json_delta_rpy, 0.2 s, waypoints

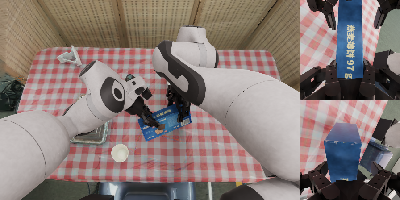R 445 -116 178, -60 6 -80, -75 -38 54, 84. L 416 -34 172, -24 -61 -75, -77 -35 53, 42. Camera 235 -27 863, 36 2 -93, 5 -100 0

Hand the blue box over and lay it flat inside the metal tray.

{"right": {"position": {"x": 4.0, "y": -3.8, "z": -1.1}, "rotation": {"roll": 0.1, "pitch": -0.4, "yaw": -0.8}}, "left": {"position": {"x": -3.2, "y": 2.1, "z": 2.5}, "rotation": {"roll": 0.1, "pitch": 0.1, "yaw": -0.2}, "grip": 0.03}}
